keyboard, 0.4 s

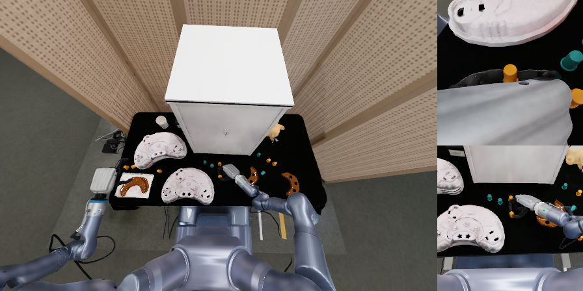R 24 884 133, -65 68 -34, -39 9 92, 16, tips 7 102 104, -7 121 136, -14 88 86, -30 82 72, -47 87 67. L -444 656 127, 33 82 46, -13 -45 88, 94, tips -15 83 138, -11 163 139, 8 84 88, 24 83 75, 41 91 65. Camera 901, 2 93 37, 100 -2 0

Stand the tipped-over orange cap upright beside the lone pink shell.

R> a1 r1 z22 L> d9 f4 w3 e1 x40 thumb 1 11 -8 index 4 -13 2
